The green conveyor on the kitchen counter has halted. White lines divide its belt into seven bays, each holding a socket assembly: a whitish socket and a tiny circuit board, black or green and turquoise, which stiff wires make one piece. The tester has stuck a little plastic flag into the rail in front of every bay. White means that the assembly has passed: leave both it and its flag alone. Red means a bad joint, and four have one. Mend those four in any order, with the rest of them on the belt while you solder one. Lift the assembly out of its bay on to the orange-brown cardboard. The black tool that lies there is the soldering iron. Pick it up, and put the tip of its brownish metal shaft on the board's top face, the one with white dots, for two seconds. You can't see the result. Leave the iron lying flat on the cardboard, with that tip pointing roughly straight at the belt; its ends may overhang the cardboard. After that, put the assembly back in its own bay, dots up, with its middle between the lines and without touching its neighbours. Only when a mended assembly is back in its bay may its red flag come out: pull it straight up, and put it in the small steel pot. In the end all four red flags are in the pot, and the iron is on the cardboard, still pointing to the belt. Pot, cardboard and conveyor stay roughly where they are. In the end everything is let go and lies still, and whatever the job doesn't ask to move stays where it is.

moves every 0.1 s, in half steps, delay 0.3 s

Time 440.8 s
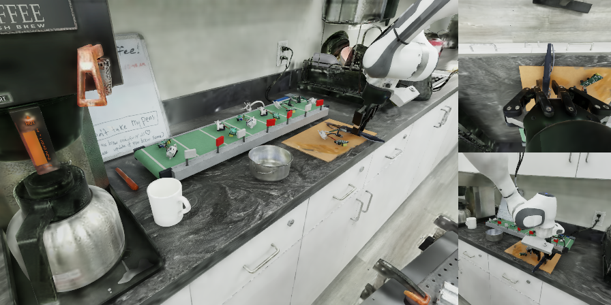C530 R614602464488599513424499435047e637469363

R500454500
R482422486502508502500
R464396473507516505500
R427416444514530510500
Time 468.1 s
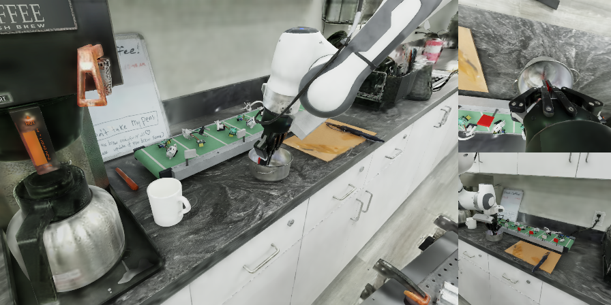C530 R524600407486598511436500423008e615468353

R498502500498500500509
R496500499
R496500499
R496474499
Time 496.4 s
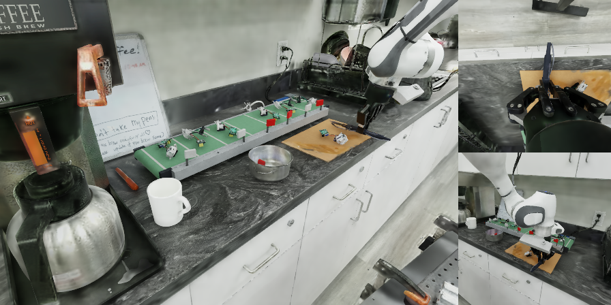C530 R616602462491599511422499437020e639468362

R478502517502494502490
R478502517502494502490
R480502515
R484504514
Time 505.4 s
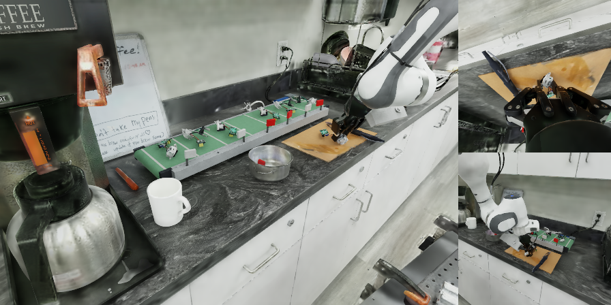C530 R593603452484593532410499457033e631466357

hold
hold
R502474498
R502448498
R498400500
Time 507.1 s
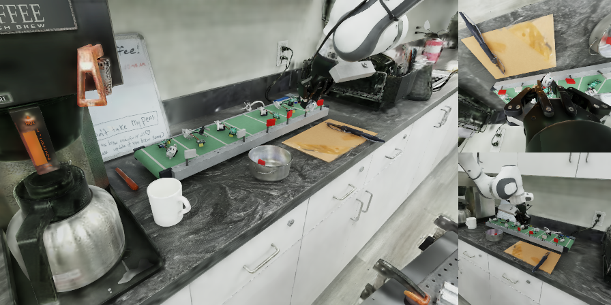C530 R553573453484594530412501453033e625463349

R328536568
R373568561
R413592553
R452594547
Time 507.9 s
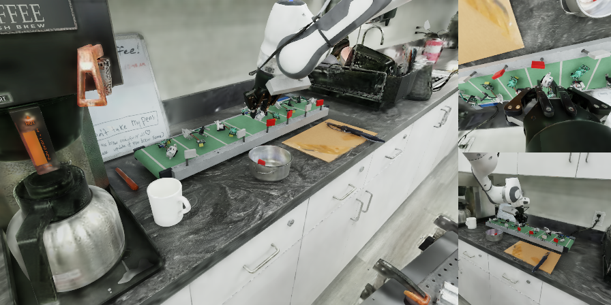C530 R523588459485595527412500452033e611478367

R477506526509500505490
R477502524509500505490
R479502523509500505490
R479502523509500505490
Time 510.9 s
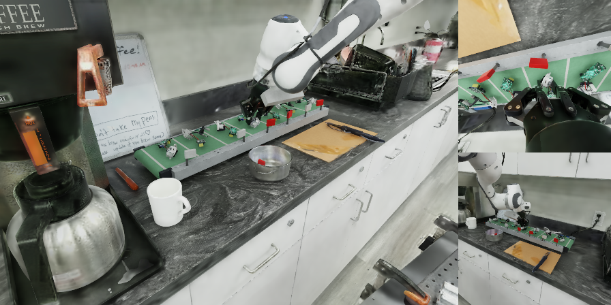C530 R520592463483594531412499452033e608483371

R502500498500500500506
hold
R500476500
R500448502
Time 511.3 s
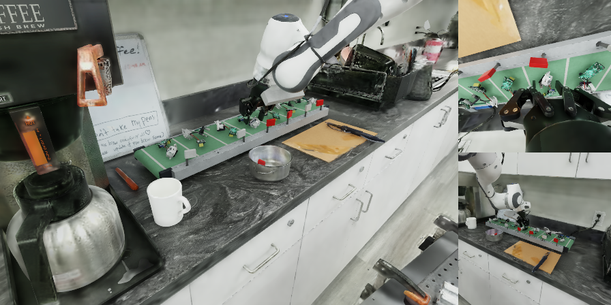C530 R520591463483594531412500452055e608482370

R518418483493504497500
R537396462485508492500
R557418435478510491500
R571448417474508490500
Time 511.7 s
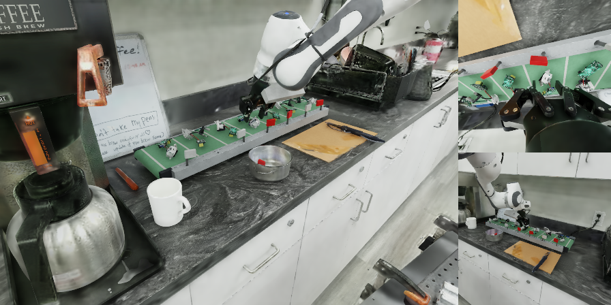C530 R521585463484594531411500454055e610479367

R567482419476504491500
R556502429481500495500
R534508453488498498500
R516506469492496501500
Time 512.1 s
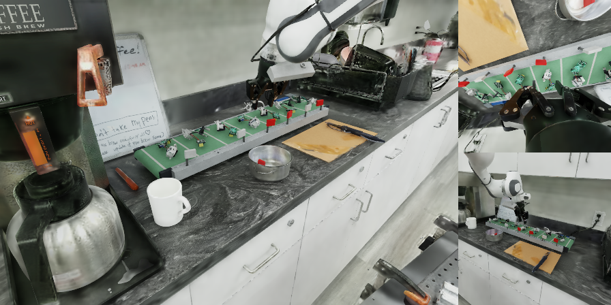C530 R530576455491597524408501460055e614473362

R502502484494496501500
R494498489494494503500
R491498493494494503500
R491496493494494503500
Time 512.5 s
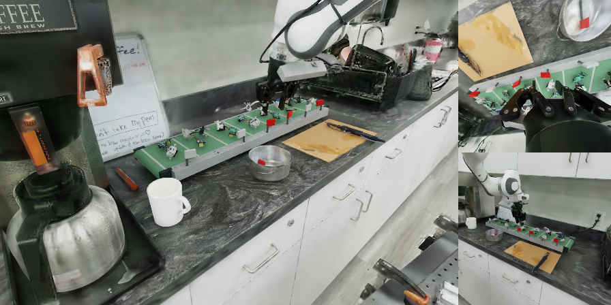C530 R535577450493598521408502461055e616470358

R493496497
R496498499
R496498501
R496498503
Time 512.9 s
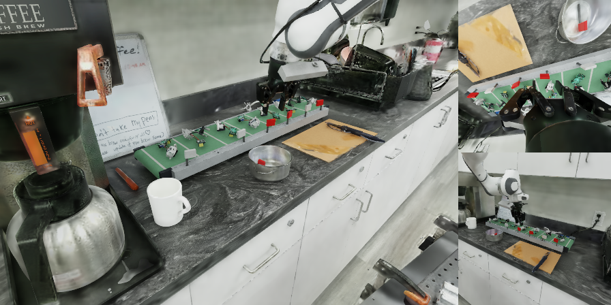C530 R534577449492598518409500459055e617469358

R496498503
R497498505
R497500505
R496502503
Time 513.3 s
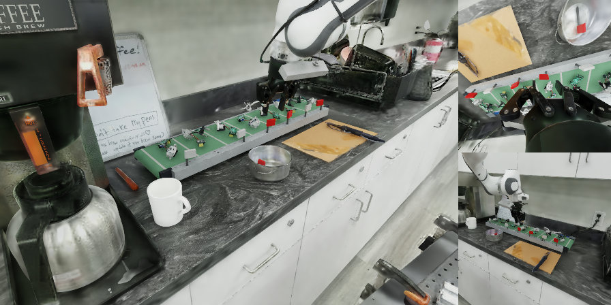C530 R534577449492598518409500458055e617469358

R498502502
R498504502
R498504502
R498504502
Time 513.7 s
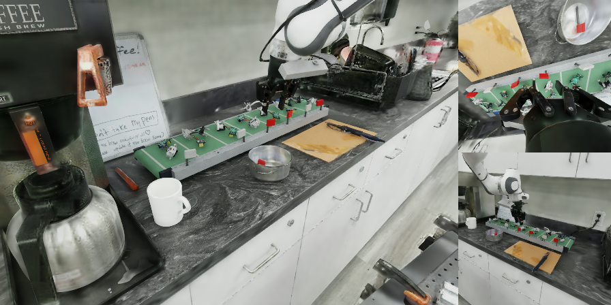C530 R534576449492598518409500459055e617469358

R498504502
R498504502
R498504502
R498502502
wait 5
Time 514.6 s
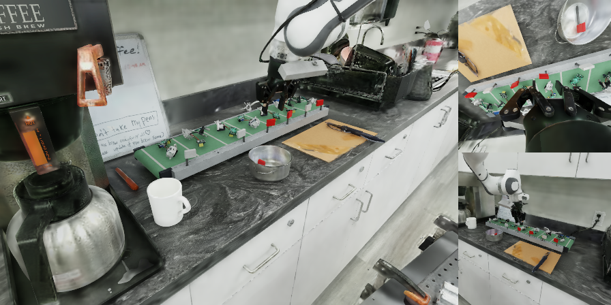C530 R534577450491598518409500459055e616470359

R498528500
R498554502
R496570503
R497576505
R499556506506500501500
R501532506508502501500
R503510504508502501500
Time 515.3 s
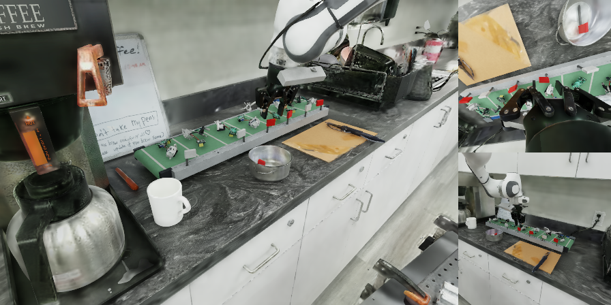C530 R534584449491598515409498459055e615472361

R502500502508502499500
R504496501508502499460
R504496501508502499460
R506498499506502499460
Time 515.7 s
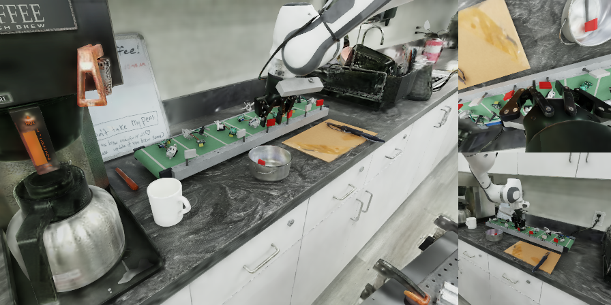C530 R533589450491598515409498458055e614474364

R508498497504502499460
R507496495502502500468
R507496495502502498470
R506496497500500498470
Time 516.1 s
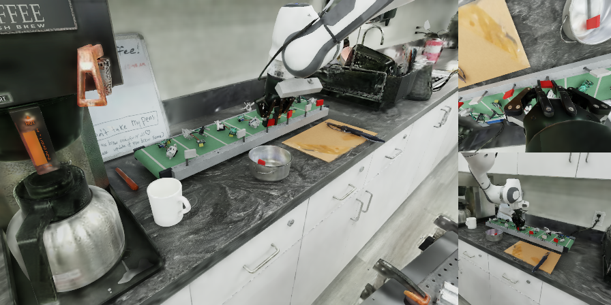C530 R533589450491598518409499458031e614474363

R506498497500500498470
R506500497
R506500497
R506500497
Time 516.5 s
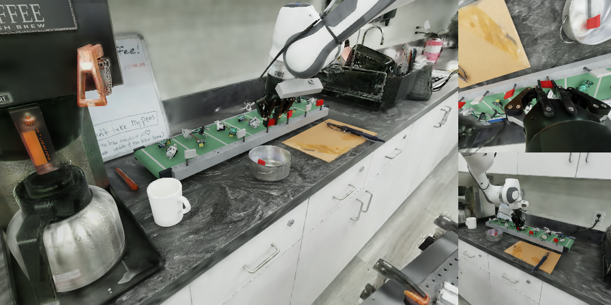C530 R533588450491598519409499459031e614473362

R506500497
R506500497
R506500497
R506500497
R506500497
R506500497
R506500497
R506500497
R506500497
R506476497
R506450497
R503412477493496497490
R500382456489494496490
R490400404476482489490
R472430363463470485490
R457468332453460481490
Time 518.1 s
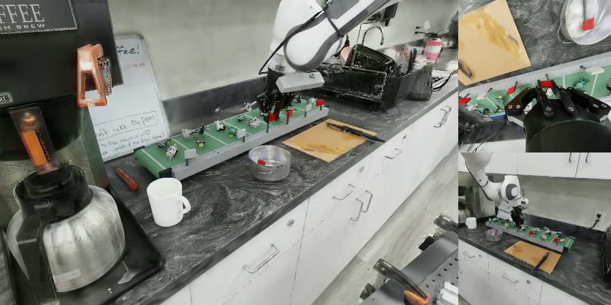C530 R535578446495598517409502459031e616470357

R450494323448454477490
R448536350448454477490
R448570376450458479490
R449600429457466484490
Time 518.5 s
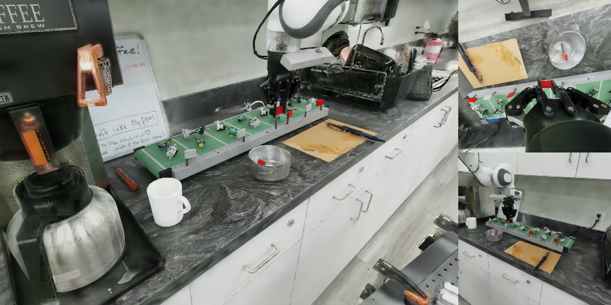C530 R534572421509600497418506444031e615467352

R453616470464474489490
R456604502475482498490
R460584518484488502490
R463550522491492505490
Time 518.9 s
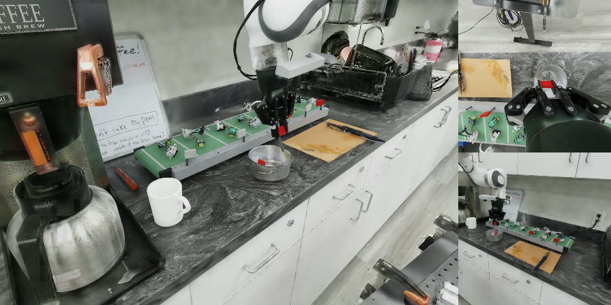C530 R533581407522596484427505432031e611470355

R462524520495492507490
R460508518497494508490
R460502518497494508490
R462504516497494508490
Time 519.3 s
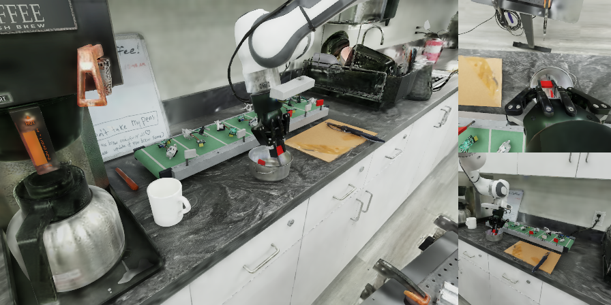C530 R533592407525594479429503430031e607476361

R466506515497494507490
R469508513497496507490
R477508509497498505490
R485504506
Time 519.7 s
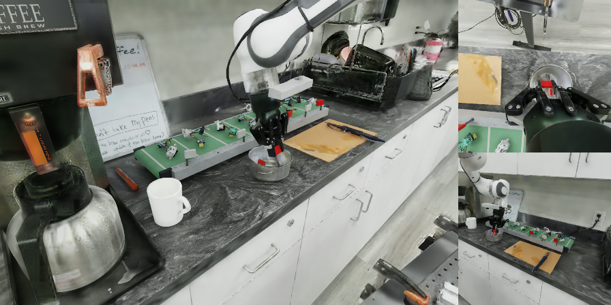C530 R531591408524595479430502429031e606477362

R492502503
hold
R502494498
R503494495
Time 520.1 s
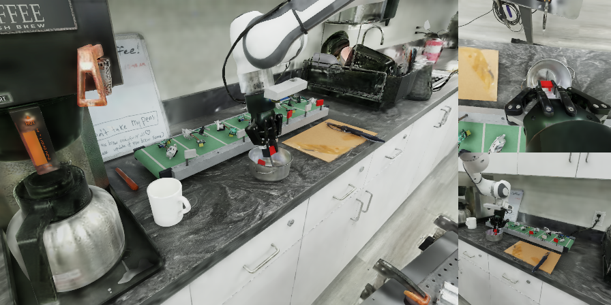C530 R528593409522595478430500428031e605479364

R503494495
R505496493
R505496495
R505496495
R503496495
R503496495
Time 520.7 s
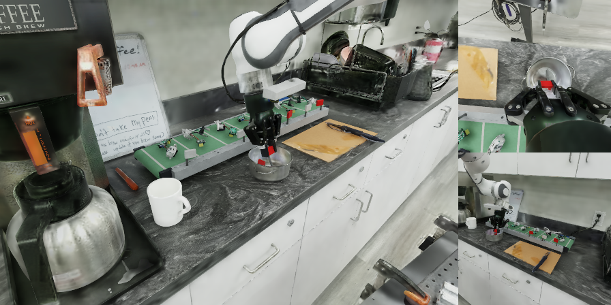C530 R528593409522595478431500428031e605479364

R504496497
R504496497
R504496497
R504498497
R504500497
R504502497
hold
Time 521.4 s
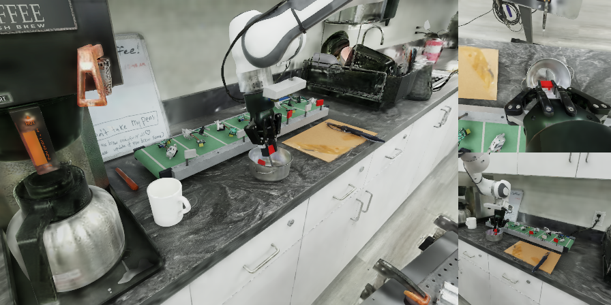C530 R528592409523595478431500428031e605479364

hold
hold
hold
hold
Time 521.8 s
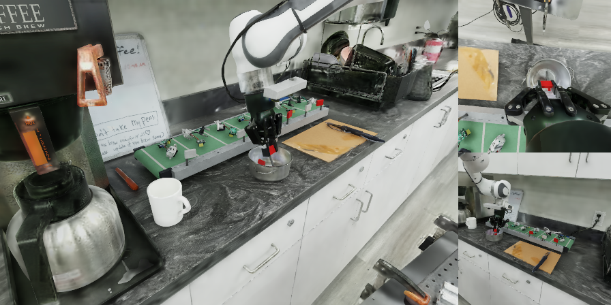C530 R528592409523595478431500428031e605478364

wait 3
R496500501500500502519
R498500500500500502519
R498500500500500502519
R498500500500500500511
hold
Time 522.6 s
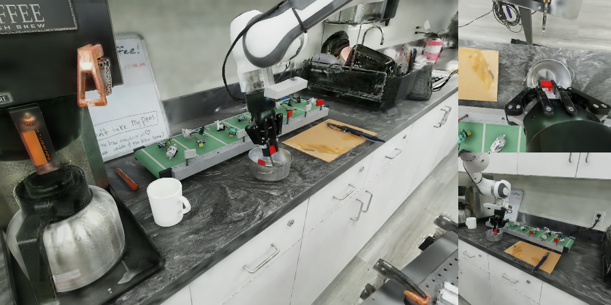C530 R528592409522595478430500428042e605478364

hold
R498472500502500502500
R498442500
R500402530510504511506
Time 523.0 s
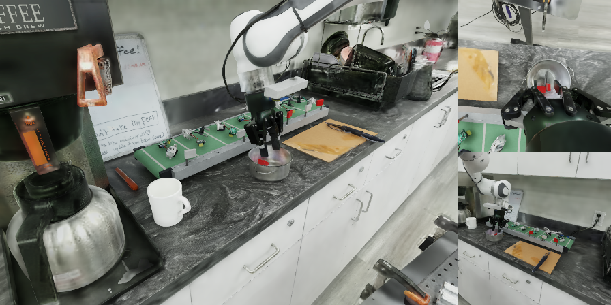C530 R528591409522595478430499428049e606477362

R504374558516508516506
R514394609528512524505
R515428647535514531500
R517470673539516535500
R521500683542518536500
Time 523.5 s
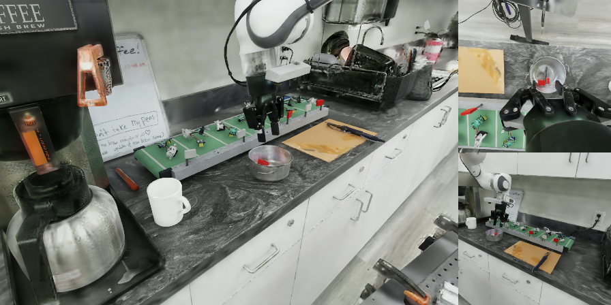C530 R527577416514598485427500432055e609473360

R519514685543518534500
R517516684547516532500
R510522682546514528500
R506532681544514524500
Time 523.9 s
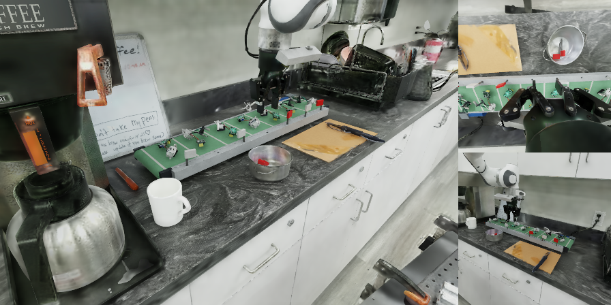C530 R529572444492599507420498441055e615471359

R500542664535512519500
R495548648528510514500
R487542619517506508500
R484534597510504503500
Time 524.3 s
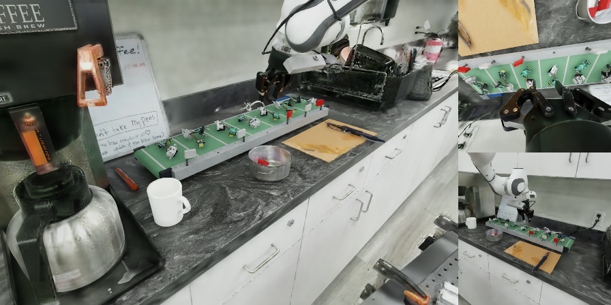C530 R533574472478592532415498448055e616474365

R480524568506502499500
R480516545
R482514529
R485514520
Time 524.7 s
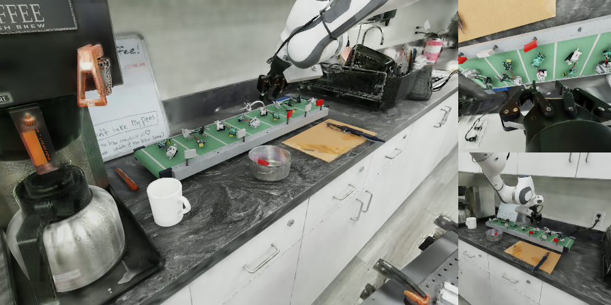C530 R534577483476590537413497450055e615479371

R486516516
R488518516
R490516514
R494512511
